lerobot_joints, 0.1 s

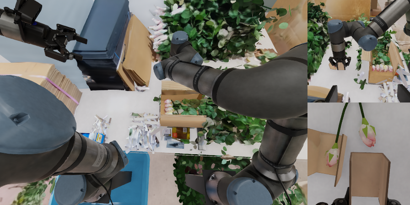R joints -59 -123 -93 -54 91 -244, 623 -78 42, 0 2 -100, -100 -8 0, 44. L joints -48 -91 -85 -140 46 146, 460 288 418, 7 -86 -50, -100 -9 1, 88. Camera 69 2 761, 46 4 -89, 5 -100 -3
{"right_j1.pos": -58.8, "right_j2.pos": -122.5, "right_j3.pos": -92.6, "right_j4.pos": -54.4, "right_j5.pos": 91.1, "right_j6.pos": -243.7, "right_grip.pos": 51, "left_j1.pos": -48.1, "left_j2.pos": -91.5, "left_j3.pos": -85.2, "left_j4.pos": -139.6, "left_j5.pos": 46.2, "left_j6.pos": 145.5, "left_grip.pos": 100}

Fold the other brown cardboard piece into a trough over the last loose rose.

{"right_j1.pos": -58.4, "right_j2.pos": -121.9, "right_j3.pos": -92.2, "right_j4.pos": -54.9, "right_j5.pos": 91.9, "right_j6.pos": -243.4, "right_grip.pos": 39, "left_j1.pos": -48.1, "left_j2.pos": -91.5, "left_j3.pos": -85.2, "left_j4.pos": -139.6, "left_j5.pos": 46.2, "left_j6.pos": 145.5, "left_grip.pos": 100}
